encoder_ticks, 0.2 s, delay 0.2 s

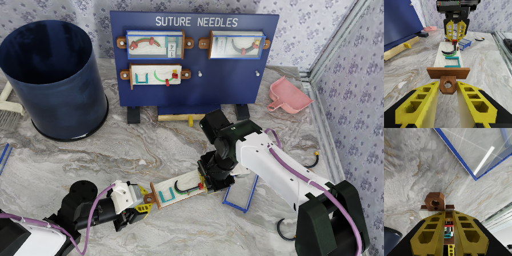R joints 26 103 76 -62 -12 95, 282 -131 74, -8 19 -98, -94 -35 1, 11. L joints -36 98 18 57 32 12, 244 29 59, 34 -88 -34, -93 -36 1, 28. Camera -1 2 841, 51 -11 -85, -4 -99 11
2339,3225,2914,1343,1911,3123,11,1635,3167,2254,2696,2411,2188,28

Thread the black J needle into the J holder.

2340,3226,2918,1344,1913,3120,0,1635,3167,2254,2696,2409,2188,14
